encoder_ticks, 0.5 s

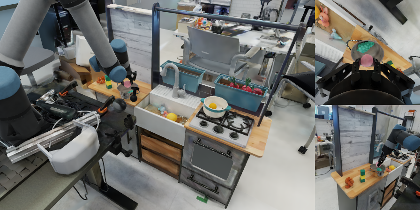R joints -201 -49 120 -174 -76 125, 594 -18 98, 30 15 -94, -57 82 -5, 40. Camera -203 -747 758, 66 43 -62, 54 -84 0
-239,1495,3409,64,1186,3472,40

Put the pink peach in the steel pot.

-229,1549,3383,34,1183,3483,0
